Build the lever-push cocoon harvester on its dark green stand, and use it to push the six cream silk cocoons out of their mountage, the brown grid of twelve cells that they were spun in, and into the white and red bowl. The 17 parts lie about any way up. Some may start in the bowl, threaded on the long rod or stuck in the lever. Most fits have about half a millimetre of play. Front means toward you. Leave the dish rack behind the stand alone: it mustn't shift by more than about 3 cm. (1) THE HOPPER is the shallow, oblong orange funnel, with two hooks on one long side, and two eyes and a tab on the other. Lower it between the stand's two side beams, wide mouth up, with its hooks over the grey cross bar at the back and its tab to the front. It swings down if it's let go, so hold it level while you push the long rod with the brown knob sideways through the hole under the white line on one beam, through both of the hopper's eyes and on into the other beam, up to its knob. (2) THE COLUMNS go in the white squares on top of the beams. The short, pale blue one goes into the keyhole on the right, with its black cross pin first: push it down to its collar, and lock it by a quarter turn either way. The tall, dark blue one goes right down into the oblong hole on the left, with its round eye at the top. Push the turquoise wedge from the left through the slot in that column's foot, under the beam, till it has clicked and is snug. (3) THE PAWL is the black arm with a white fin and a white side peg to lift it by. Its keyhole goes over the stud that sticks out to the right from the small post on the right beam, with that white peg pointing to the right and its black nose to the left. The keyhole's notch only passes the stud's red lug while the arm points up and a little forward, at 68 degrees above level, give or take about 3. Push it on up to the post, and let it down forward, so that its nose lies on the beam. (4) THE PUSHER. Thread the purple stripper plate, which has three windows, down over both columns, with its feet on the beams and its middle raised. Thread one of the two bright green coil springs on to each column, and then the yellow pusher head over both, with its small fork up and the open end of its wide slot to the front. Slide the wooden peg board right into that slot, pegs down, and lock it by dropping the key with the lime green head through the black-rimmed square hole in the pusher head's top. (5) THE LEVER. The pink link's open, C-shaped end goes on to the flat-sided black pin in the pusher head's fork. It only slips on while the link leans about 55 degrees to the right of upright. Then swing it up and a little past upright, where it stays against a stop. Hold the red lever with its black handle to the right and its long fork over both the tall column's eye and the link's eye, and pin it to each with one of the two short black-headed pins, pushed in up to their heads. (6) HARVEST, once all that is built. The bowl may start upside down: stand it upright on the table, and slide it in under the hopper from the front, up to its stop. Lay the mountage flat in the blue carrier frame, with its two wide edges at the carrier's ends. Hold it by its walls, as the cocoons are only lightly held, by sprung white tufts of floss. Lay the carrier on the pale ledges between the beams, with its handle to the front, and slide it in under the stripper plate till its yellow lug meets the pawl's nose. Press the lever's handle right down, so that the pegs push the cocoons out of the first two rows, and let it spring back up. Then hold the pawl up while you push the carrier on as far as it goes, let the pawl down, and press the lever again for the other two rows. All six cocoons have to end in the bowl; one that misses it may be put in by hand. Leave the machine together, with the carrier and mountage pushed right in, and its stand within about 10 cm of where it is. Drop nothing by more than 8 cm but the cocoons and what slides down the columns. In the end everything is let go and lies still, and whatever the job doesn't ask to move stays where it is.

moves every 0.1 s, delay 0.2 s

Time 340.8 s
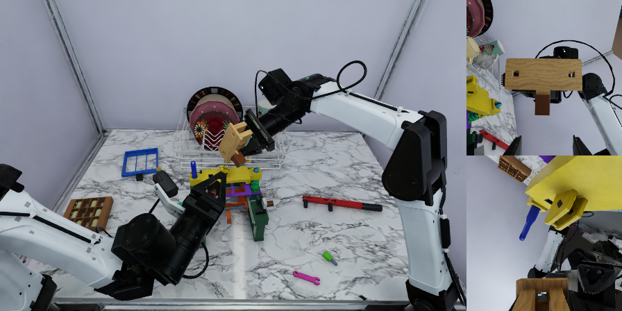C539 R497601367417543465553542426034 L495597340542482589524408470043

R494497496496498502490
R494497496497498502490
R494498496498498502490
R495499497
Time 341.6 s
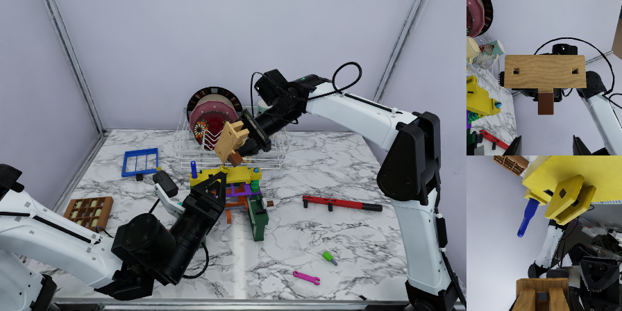C539 R495600365417540461554540426034 L495597340542482589524408470043

R500499502
R500499502
hold
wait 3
L507498513500499502500
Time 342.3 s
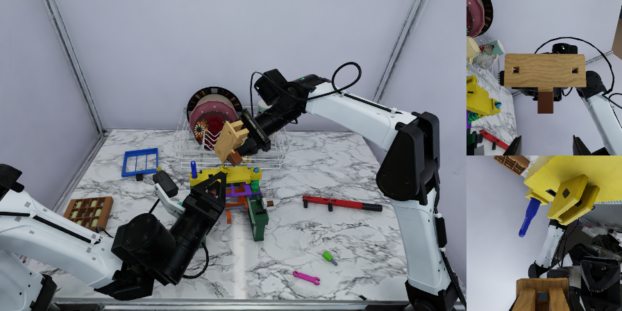C539 R495600366417540461554540426034 L495597340542482589524408470043

L512497522500498502500
L514496523
L518494526
L519497522
L519498521500502502500
L515498516
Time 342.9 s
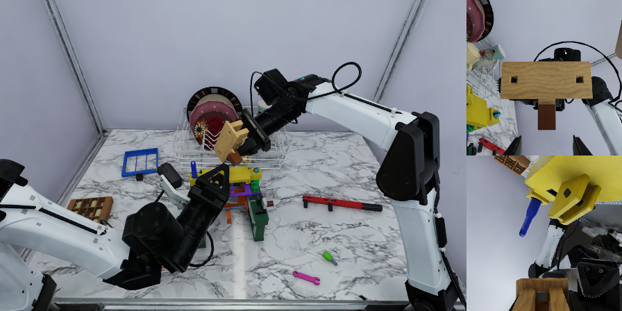C539 R495599366417540461554540426034 L497595346539483590526408471043

L514498514
L513498513
L513497514
L512497514
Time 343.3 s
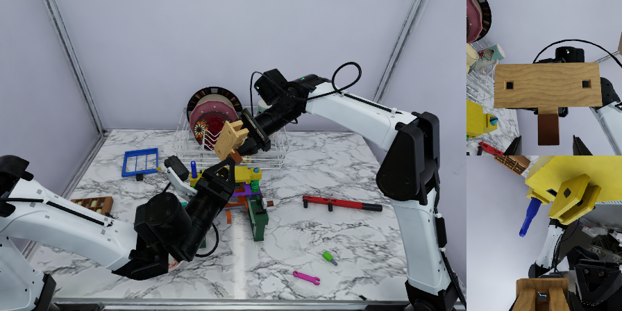C539 R495599366417540461554540426034 L499595350540483590528409471043

L512497513
L512497514
L511497514
L510497512
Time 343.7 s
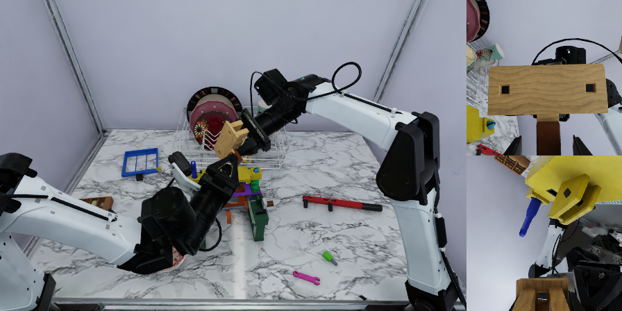C539 R495599366417540461554540426034 L501595352541483590528409470043

L508497508
L508497506
L507498506
L507497506
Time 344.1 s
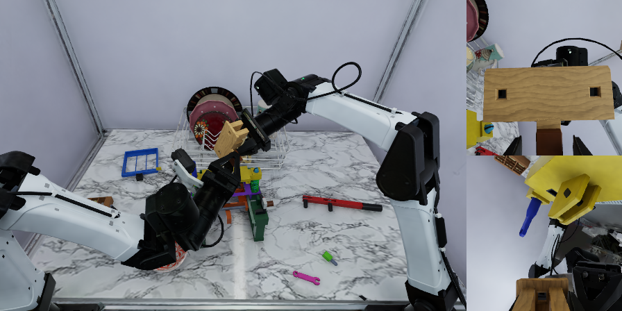C539 R495599366417540461554540426034 L502595354541484590528409470043

L506498506
L503499504
hold
hold
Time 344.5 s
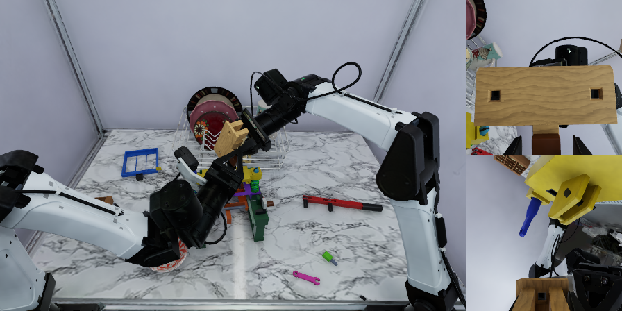C539 R495599366417540461554540426034 L503594355541483590527408470043

hold
hold
L499499500500499499460
L499499500500499499460
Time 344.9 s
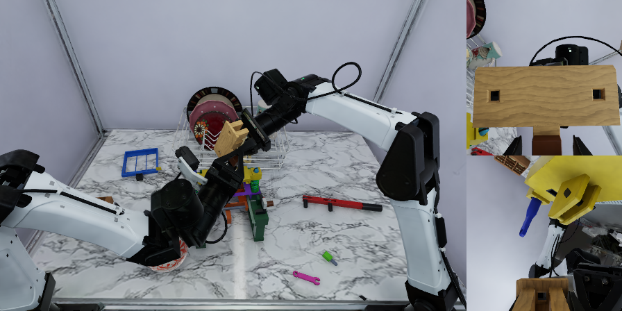C539 R495599366417540461554540426034 L504594355541483590527408471043

L499500500500499499474
L500499499500500499481
L500499500500500499481
L500499500500500499481
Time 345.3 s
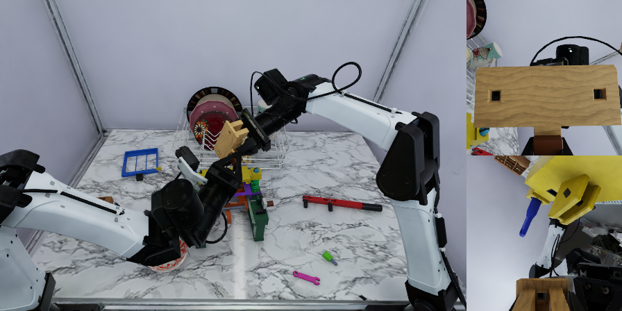C539 R495599366417540461554540426034 L504594355541484590527408471020

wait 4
R500500500500500500514
R500500500500500500514
R500500500500500500513
L499498499
L499497499
L499497499
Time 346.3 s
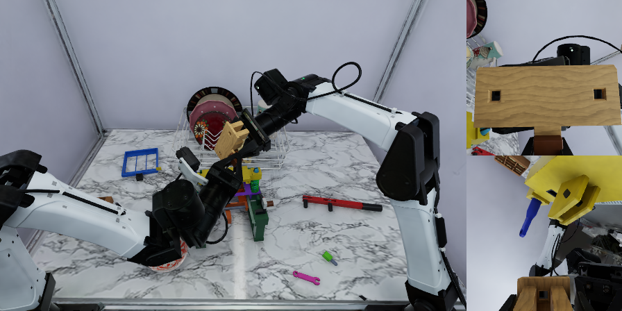C539 R495600366417540461554540426046 L504595356541484590527408471020

L499497499
L499497499
L499497499
L499497499
L499497499
R512494506 L499498500
R525488513 L498498500
R528487514 L498498500
R536493508502499497500 L499498499
R539497501507497496500
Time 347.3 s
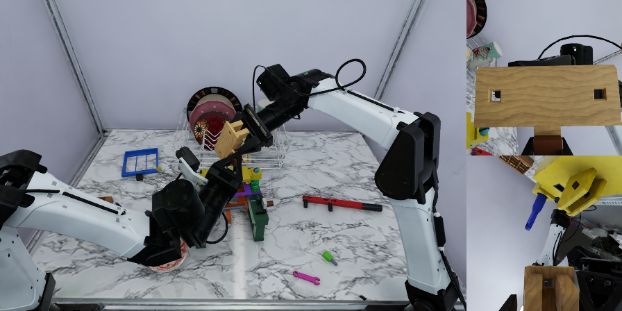C539 R497596368417541463553543427046 L504594356541483590526408471020

R534502487513494494500 L500502499
R528505476518491493500 L500502499
R525505468522489492500 L500502499
R526503464525488492500
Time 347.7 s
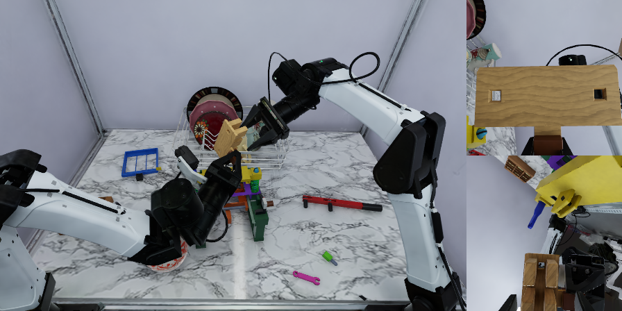C539 R507596372418545465555547431047 L503594356540483590526408471020

R526503465526487491500 L508496499497502508490
R526508467526486491500 L518491499494504515490
R527512471525486490500 L525485498491507521490
R529516472524485489500 L529482495489509523490
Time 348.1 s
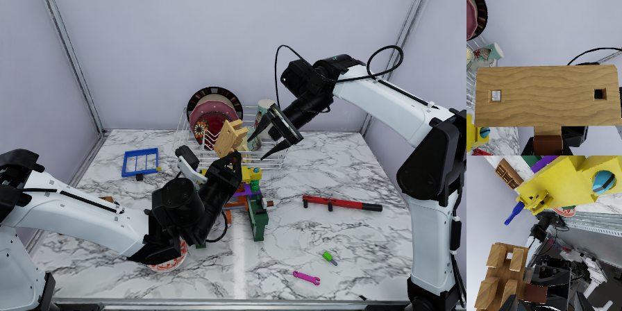C539 R514597364424558470564556448047 L504594356541486590530409472020

R530516473524484489500 L526493493486510526490
R531515473524484489500 L524505492484509530490
R533516472524483488500 L518514491483508532490
R534516473523482488500 L512517491483507532490
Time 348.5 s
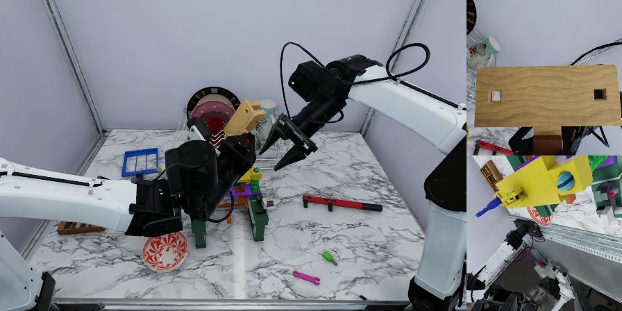C539 R521600357433570475574560469047 L511582356547499588542412476020

R535517476523481488500 L505524490482506532490
R535518477522481488500 L502533490481505533490
R537520477522481487500 L497543489480503534490
R537520478521480487500 L493547488480502534490
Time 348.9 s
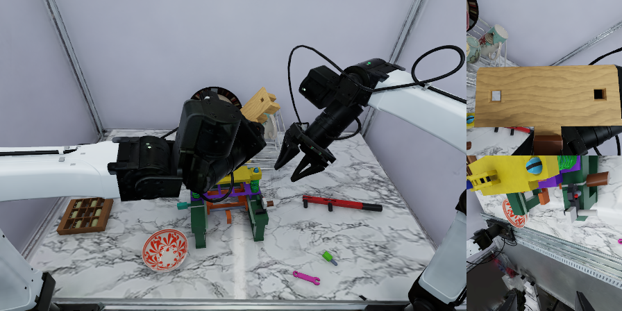C539 R530603350444581482582556493047 L514575353551521583559421483020

R537519480521480487500 L488551487481501533490
R537520482521479486500 L485552486481500532490
R538522482520479485500 L482556486482499532490
R539522483519478485500 L482559486482498531490
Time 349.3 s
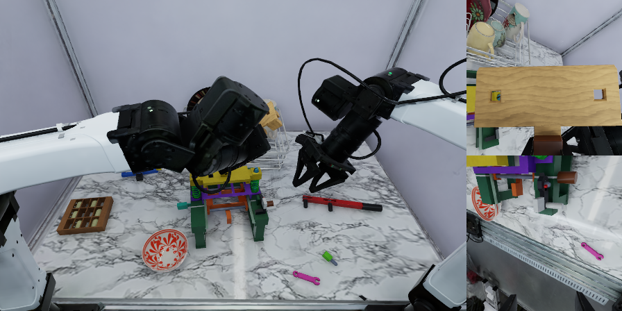C539 R542608343456589491587545520047 L512582349544550575579440493020

R539522485518479485500 L481563486483496530490
R538521487517479485500 L482565486484495529490
R529518490513483487500 L485554489487495522490
R528517491512484487500 L486552490489495520490
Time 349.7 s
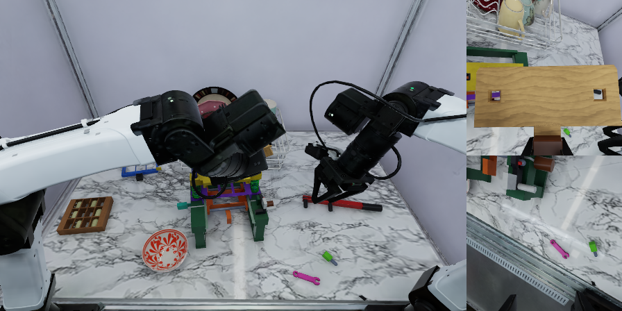C539 R551613339466594498586532539047 L509594346531568567591459500020

R529518491511484487500 L486550491490495518490
R528519491510485487500 L488544494492495516490
R531519490511483486500 L490547494493495516490
R533520490512482485500 L490548494494495516490
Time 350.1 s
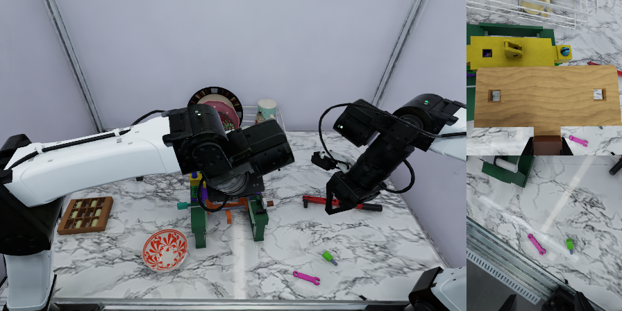C539 R559617336476597505581517556047 L505607342515580558597477506020

R528518492509485487500 L491539496496496513490
R520512495506490490500 L490538496496496512490
R511507499504494493500 L489539497496496512490
R507508499501496494500 L488539500496495513490
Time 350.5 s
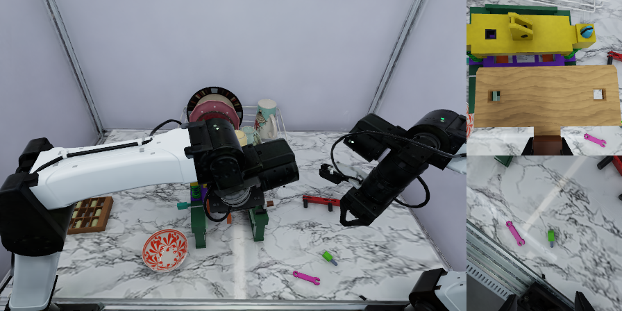C539 R565620334483598511575506566047 L504614341508583555598484509020

R506508498500497495500 L487539503496495513490
R506508497500497495500 L488535505497495512490
R505507497500498496500 L487530507498496510490
R504505498500499497500 L488526510499496509490
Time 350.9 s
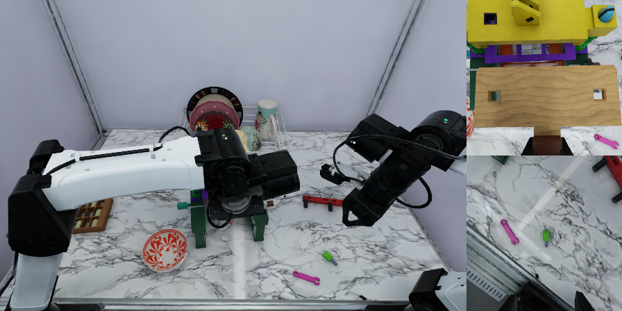C539 R566620334485598513573502568047 L503620340504585552599490510020

R502502499 L488524513499496509490
L490520513500496507490
L491520514500497507490
L492520514500497507490
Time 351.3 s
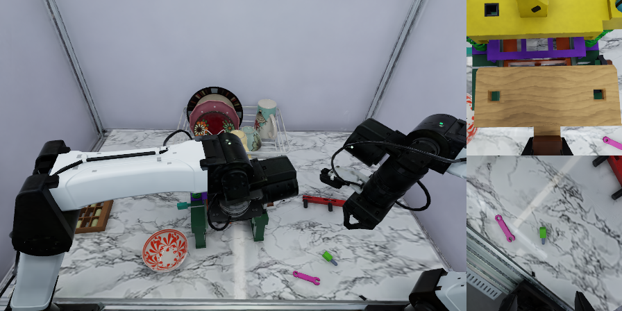C539 R568622333488598512572500569047 L502622341500586551599493511020

L492519515500498507490
L492519513500498507490
L493519511500498507490
L494519508500498507490
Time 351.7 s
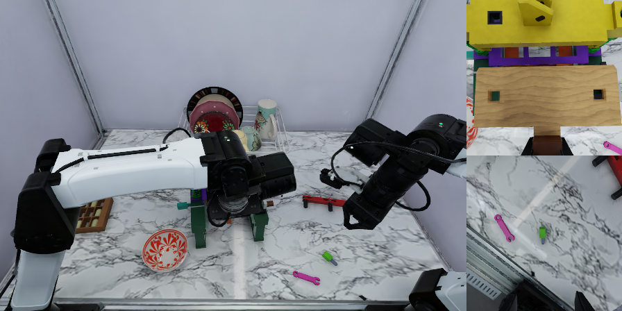C539 R568622333488599513572500569047 L501622343500586551599493512020

L494519507500498507490
L494519507500498507490
L494519507500498507490
L494517506500498506490
L494511505500499505490
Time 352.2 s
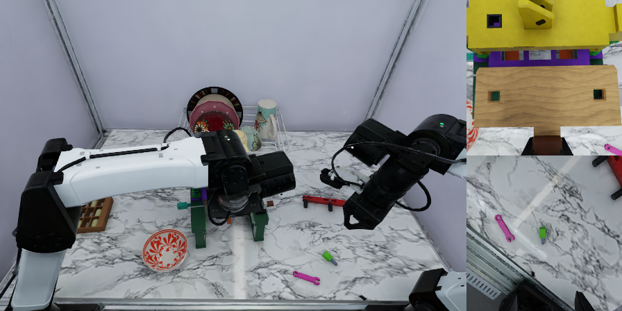C539 R568622333488598513572500569047 L501624344498586550599495513020

L496503504
L498497502
L499497501
L499497501
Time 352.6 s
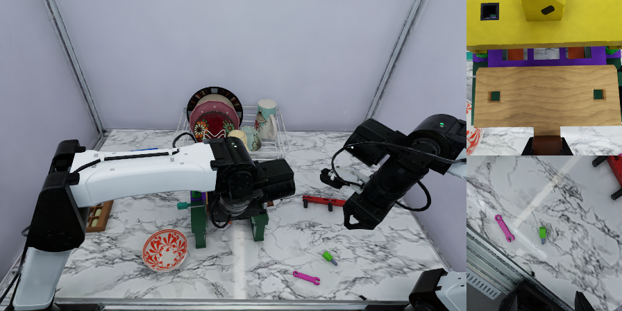C539 R568622333488598513572500569047 L500628345494587549599499514020

L499497501
L499497501
L499497501
L499497500
L499498500
L499498500
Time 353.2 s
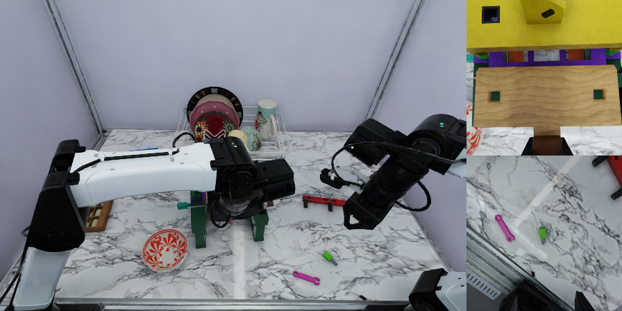C539 R568622333488598513572500569047 L499628345494586550599499514020

L499498499
L500498499
L500498499
hold
L500498500
L501498500
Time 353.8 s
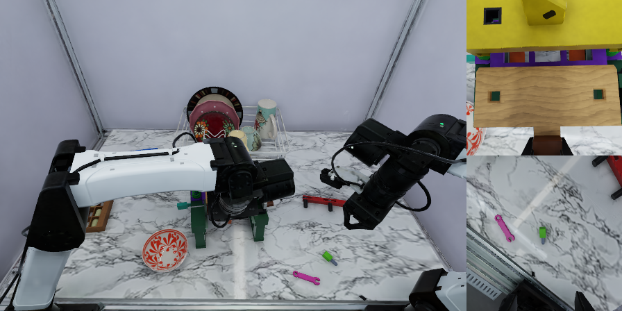C539 R568622333488598513572500569047 L499628345493586550599500514020

L501498500
L501498502
L502497504500499499490
L502497505
L503497507499499499490
L502499508
L502501508
L502504505
